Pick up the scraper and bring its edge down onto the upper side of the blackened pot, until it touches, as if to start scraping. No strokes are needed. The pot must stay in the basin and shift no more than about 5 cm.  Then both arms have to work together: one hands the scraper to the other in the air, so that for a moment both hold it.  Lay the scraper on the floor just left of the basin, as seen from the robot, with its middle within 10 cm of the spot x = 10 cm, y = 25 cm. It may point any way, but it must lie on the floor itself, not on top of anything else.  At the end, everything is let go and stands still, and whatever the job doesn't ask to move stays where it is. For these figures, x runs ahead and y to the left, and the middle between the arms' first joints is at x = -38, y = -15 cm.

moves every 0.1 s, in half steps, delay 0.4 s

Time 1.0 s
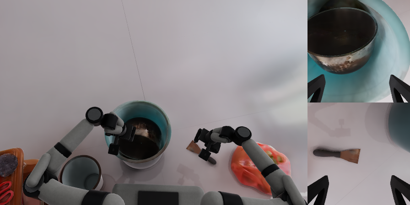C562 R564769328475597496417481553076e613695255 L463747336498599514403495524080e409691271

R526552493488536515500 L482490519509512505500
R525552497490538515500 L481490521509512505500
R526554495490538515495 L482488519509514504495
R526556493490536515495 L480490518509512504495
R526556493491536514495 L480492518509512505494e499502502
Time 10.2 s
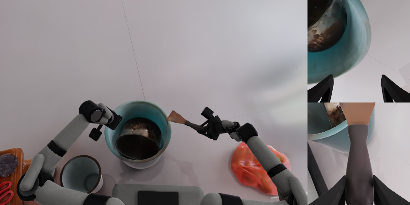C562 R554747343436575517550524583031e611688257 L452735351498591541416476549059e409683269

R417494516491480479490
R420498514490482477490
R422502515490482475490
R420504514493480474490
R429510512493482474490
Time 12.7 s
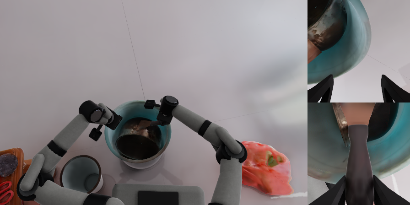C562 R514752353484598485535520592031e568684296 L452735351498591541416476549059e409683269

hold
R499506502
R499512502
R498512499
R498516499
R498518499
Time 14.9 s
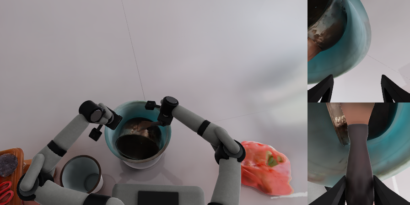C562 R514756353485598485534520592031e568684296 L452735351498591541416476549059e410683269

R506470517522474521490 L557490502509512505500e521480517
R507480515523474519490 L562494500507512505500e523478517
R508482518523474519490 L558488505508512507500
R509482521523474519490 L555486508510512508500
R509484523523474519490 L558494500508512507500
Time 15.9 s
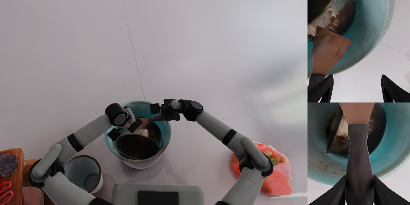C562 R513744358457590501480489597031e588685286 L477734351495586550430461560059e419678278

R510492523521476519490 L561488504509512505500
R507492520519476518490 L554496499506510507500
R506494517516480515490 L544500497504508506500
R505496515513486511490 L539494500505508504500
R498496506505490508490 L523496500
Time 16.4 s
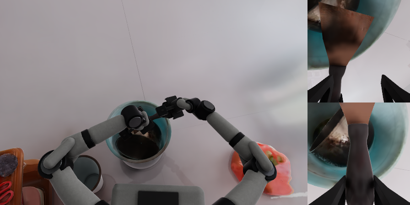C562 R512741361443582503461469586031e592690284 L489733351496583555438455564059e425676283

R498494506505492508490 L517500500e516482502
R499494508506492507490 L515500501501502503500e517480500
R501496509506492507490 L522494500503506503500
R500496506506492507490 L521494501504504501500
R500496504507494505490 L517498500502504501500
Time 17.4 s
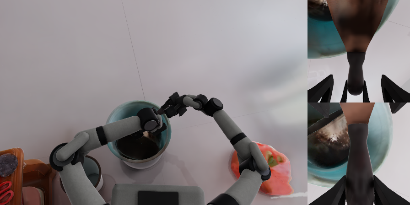C562 R513739364431572502450450570031e591698285 L501732350497581559445449567059e434672288

R499494502 Le503490497
R499496502
R501496503
hold
hold
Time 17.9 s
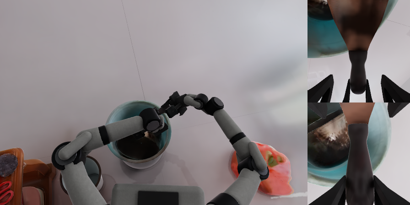C562 R514739365430571502448448568031e591699286 L502732351496580559446448566059e435672288

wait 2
L496514511502502501494
L492526521502502501494
L491538518
L496524509
L497516507
L496514509
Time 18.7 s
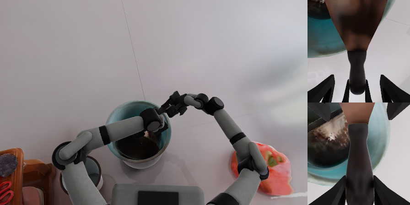C562 R514739365429571502449447568031e591699286 L502733352496579561447447566055e436672288

L494518511e504502501
L495518507e504498500
L497512507
L499506508
L497510507
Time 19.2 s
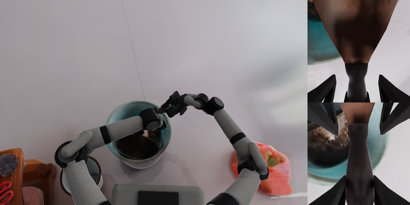C562 R514739365429571502449447568031e591699286 L501739356496580560447447567053e435677290

L498514506
L499512504
L500506500501498498460
L500504500500498500460
L500502500500500500462
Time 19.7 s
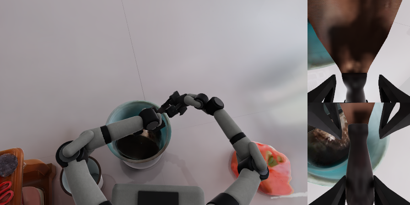C562 R514739365429571502449447568031e591699286 L500741358496580560447447566053e436677291

L497502501500500500474
L498502499500500500474
L497502501499500502474
hold
hold
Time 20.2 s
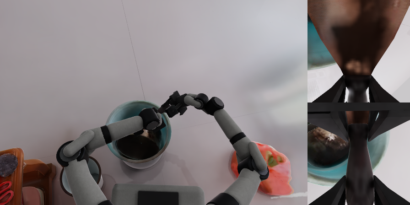C562 R514739365429571502449447568031e591699286 L501742358497580560446448566027e436678291

hold
hold
R500500500500500500539
R500502500500500500539
R500502500500500500535
R500500500498500499514 L503498499
L503496499
L503498499
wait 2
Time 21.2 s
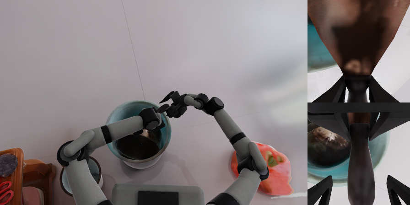C562 R514739365429571502449447568069e591699286 L500742358495580560447447566027e435678291

R520478499 L484500496499492497490
R542458497 L466502494495484496490
R561444504 L439500496493476495490
R566442506 L426496498491470495490
R559446501 L417498498489464496490
R561448502 L420498497489464496490
R542468503 L422498496489464494490
R518488503 L422496496489464494490
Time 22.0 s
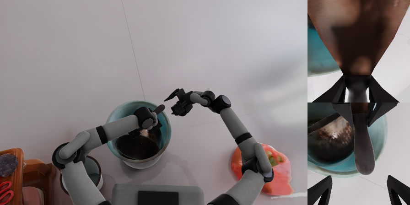C562 R520731365429571501448447568069e593696284 L494743356493584554438453563027e433676288

R504500500 L420498497489462494490
L422498496489462494490
L420498495489462496490
L420498495489462496490
L423500494489462494490
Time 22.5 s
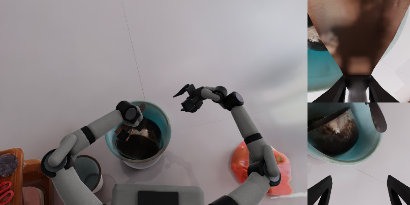C562 R529723365430571502449447568069e596692281 L475744353483590540419465546027e428672282

L423502494489460494490
L424506492489460494490
L426504493489460496490e488506491
L427506494489460496490
L428512492488460493490
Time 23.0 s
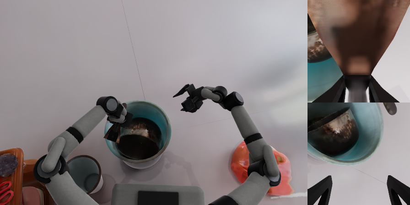C562 R529723365429571502449447568069e596692281 L457745351479595522406474521027e425669278

L430516488488462493490
L428518488489462496490
L430522488489460496490
L431522489489458494490
L433524490491460495490
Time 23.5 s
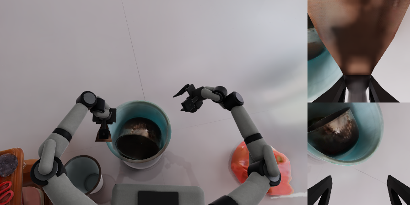C562 R529723365429571502449447568069e596692281 L440746350480598505402481490027e423670276

L434528488491460496490
L436532488491458496490
L438534489491458496490
L443538491493460495490
L445542492494460498490
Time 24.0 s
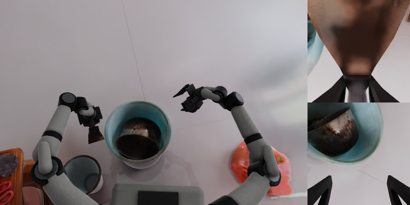C562 R529723365429571502449447568069e596692281 L424751348487599491410484459027e422673277

L452550492496460499490
L454552491496460499490
L464558495498460499490
L467564496499460502490
L481570499503462503490
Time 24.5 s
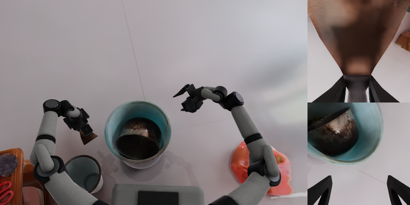C562 R529723365429571502449447568069e596692281 L407762345495598482432483428027e420680279

L486572497503464503490
L493572497505466504490
L496574499506468507490e491530496
L501576498506468507490
L497576497504468506490
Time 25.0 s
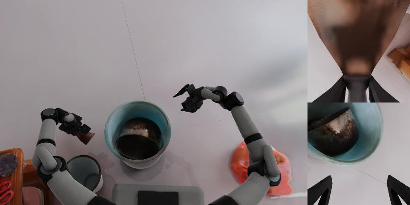C562 R529723365429571502449447568069e596692281 L399775345499598482458483411027e420686280

L493572495503468508490
L501574496505470508490
L510578497505472508490
L510578497503472508490
L510578495503472508490
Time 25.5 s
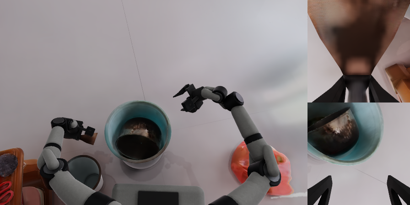C562 R529723365429571502449447568069e596692281 L397793345497599486487486402027e419694280

L508576495505472508490
L513574499505474508490
L518574498505474508490
L523568496503478508490
L524560494502482507490
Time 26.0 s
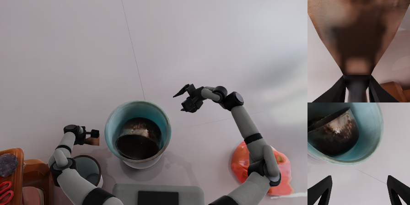C562 R529723365429571502449447568069e596692281 L397812344492599489513491401027e422704284

L517546496502486505490
L510526497501494503490e506522500
L505520498500494504490
L501520496502492507490
L504522495500494504490
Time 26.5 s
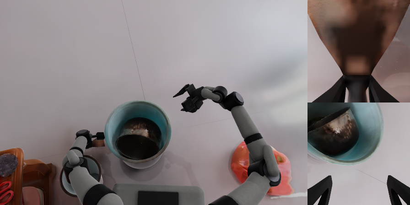C562 R529723365429571502449447568069e596692281 L402829343487599491534496406027e429716287

L510522495499496502490
L507516498501496503490
L503512499500496504490
L503512499500496504490
L503514497
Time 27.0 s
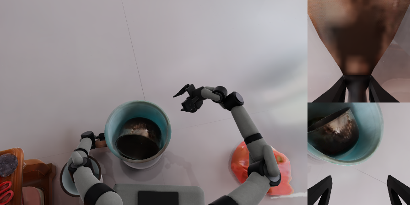C562 R529723365429571502449447568069e596692281 L403833343484598491538498407027e432720288

L505514498501496503490
L501508498
hold
L496500499
L496498499
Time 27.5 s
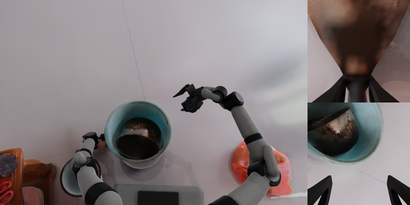C562 R529723365429571502449447568069e596692281 L405836343482598491541499409027e434723289

L496498499
hold
hold
hold
hold
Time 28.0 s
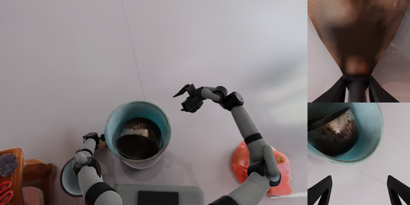C562 R529723365429571502449447568069e596692281 L405837343482598492541500409027e435723289

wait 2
L504504501
L507508503
L509508504
L515510501
L514510503
L509510504
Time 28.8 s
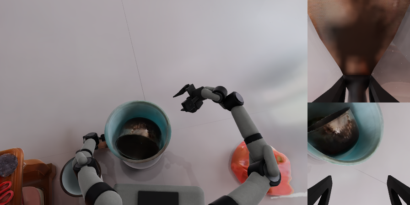C562 R529723365429571502449447568069e596692281 L405837343481598491542500409027e435724289

L512510502
L515512501
L515512501
L510510502
L508508501
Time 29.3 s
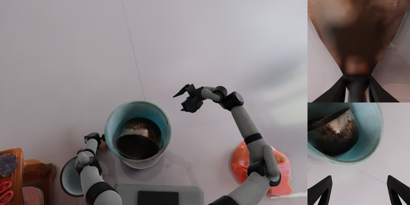C562 R529723365429571502449447568069e596692281 L406839343481598491542500409027e438725290

L509508499
L509508499
L508508501
L506508500
L510508497
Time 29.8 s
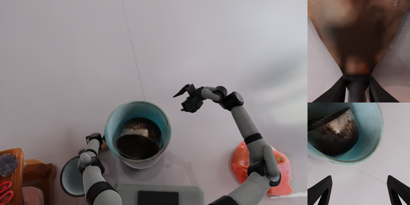C562 R529723365429571502449447568069e596692281 L408841344481598492542501409027e439727291

L510510497
L509508499
L510510497
L508510497
L505510498
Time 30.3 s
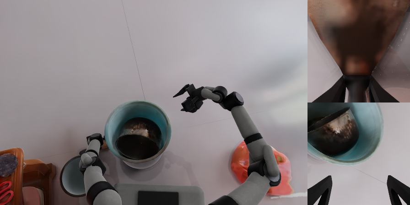C562 R529723365429571502449447568069e596692281 L408842344480598492542501409027e440728291

L506508496
L508510495
L510510497
L500500500500500500490
L500500500
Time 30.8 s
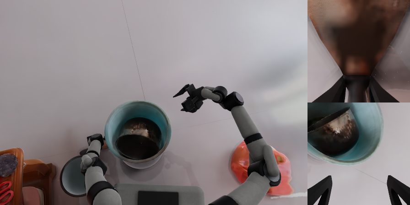C562 R529723365429571502449447568069e596692281 L408843345480598493542502409027e441730291

hold
hold
L503502499
hold
hold
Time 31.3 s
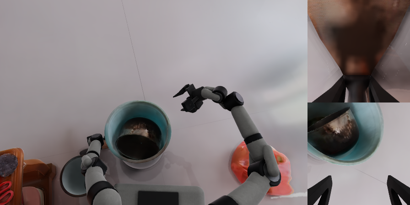C562 R529723365429571502449447568069e596692281 L408843345480598493543502410027e441730291

L504502500
hold
hold
hold
L503500499500500500529
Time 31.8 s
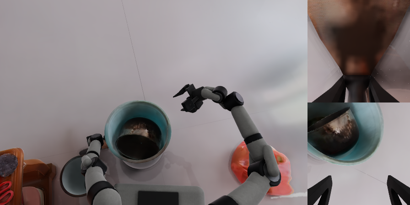C562 R529723365429571502449447568069e596692281 L408843345480598493543502410027e441730291

L503500499500500500529
L500500500500500500526
L498500499500500500507
hold
hold
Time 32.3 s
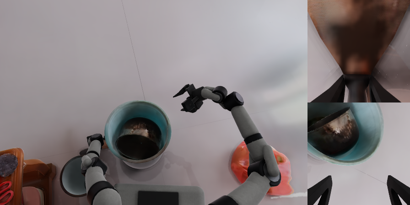C562 R529723365429571502449447568069e596692281 L408843345480598493542502409039e441730291

hold
L485476494
L471452491
L448410502
L435378514505496504500
L439366520507496505500
L443368515505496504500
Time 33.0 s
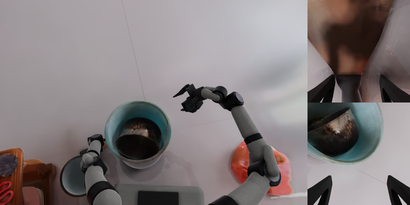C562 R529723365429571502449447568069e596692281 L409842341482598490541498409055e439724290

L466422506
L481470504
hold
L504504495
L503502497
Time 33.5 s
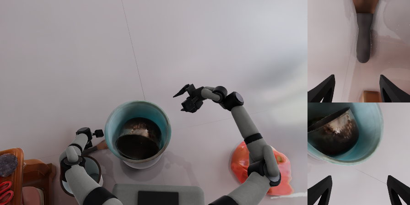C562 R529723365429571502449447568069e596692281 L398817344481598493542502409055e427706287

L503500499
hold
hold
hold
hold
hold
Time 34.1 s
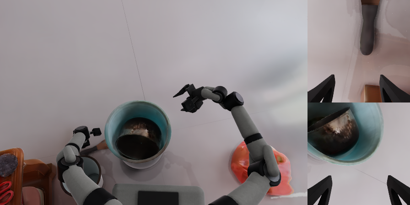C562 R529723365429571502449447568069e596692281 L397815344480598493543502410055e426704286

hold
hold
hold
hold
hold
